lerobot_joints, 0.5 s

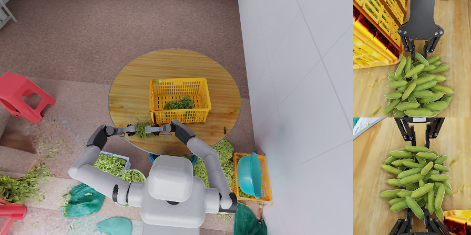R joints 59 -5 -81 -42 8 12 35, 518 208 18, 25 61 -76, 91 13 40, 18. L joints -48 64 76 -67 -22 -17 -38, 503 340 24, 46 -51 -73, -89 -21 -41, 18. Camera -107 -1 1309, 51 2 -86, 9 -100 2
{"right_j1.pos": 59.1, "right_j2.pos": -4.8, "right_j3.pos": -80.5, "right_j4.pos": -42.4, "right_j5.pos": 8.2, "right_j6.pos": 12.3, "right_j7.pos": 35.5, "right_grip.pos": 26, "left_j1.pos": -48.4, "left_j2.pos": 64.4, "left_j3.pos": 75.8, "left_j4.pos": -67.3, "left_j5.pos": -22.1, "left_j6.pos": -17.0, "left_j7.pos": -38.0, "left_grip.pos": 26}

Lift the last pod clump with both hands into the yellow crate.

{"right_j1.pos": 59.1, "right_j2.pos": -4.6, "right_j3.pos": -80.4, "right_j4.pos": -44.4, "right_j5.pos": 8.3, "right_j6.pos": 13.5, "right_j7.pos": 35.2, "right_grip.pos": 25, "left_j1.pos": -48.3, "left_j2.pos": 65.3, "left_j3.pos": 75.8, "left_j4.pos": -69.7, "left_j5.pos": -22.2, "left_j6.pos": -16.5, "left_j7.pos": -38.0, "left_grip.pos": 25}
